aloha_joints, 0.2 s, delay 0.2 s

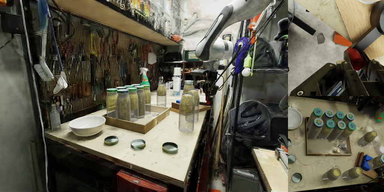R joints -20 12 -30 -123 10 133 86, 362 -431 74, 0 2 -100, 59 -81 -1, 24. Camera 311 492 262, 46 -87 -19, -88 -47 -1
[-0.357, 0.214, -0.529, -2.140, 0.168, 2.326, 1.506, 0.27]

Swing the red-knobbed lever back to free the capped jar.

[-0.264, 0.168, -0.561, -2.209, 0.136, 2.368, 1.990, 0.00]
